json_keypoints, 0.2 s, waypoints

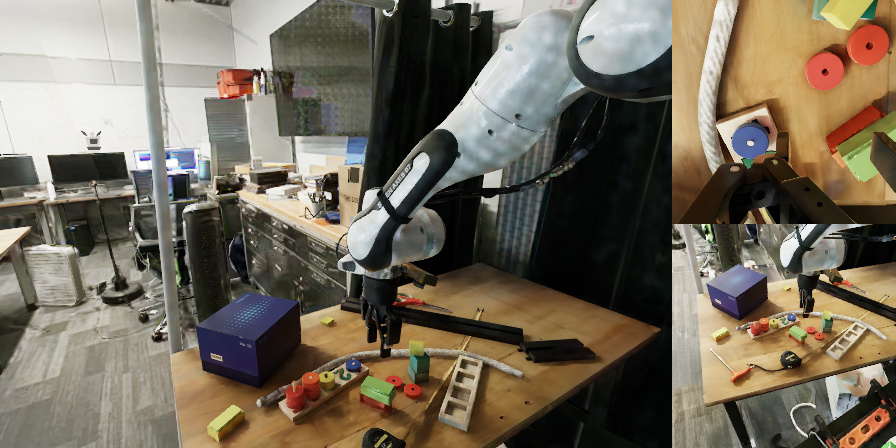R 562 -49 99, -2 5 -100, -92 38 4, 55. Camera 136 456 551, 71 -65 -26, -68 -73 -3
{"arm": {"points": [564.8, -55.4, 218.6, 596.4, -63.2, 97.3, 527.5, -35.1, 100.4]}}

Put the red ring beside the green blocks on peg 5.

{"arm": {"points": [546.2, -67.5, 195.5, 578.3, -81.6, 74.9, 512.6, -47.2, 76.2]}}
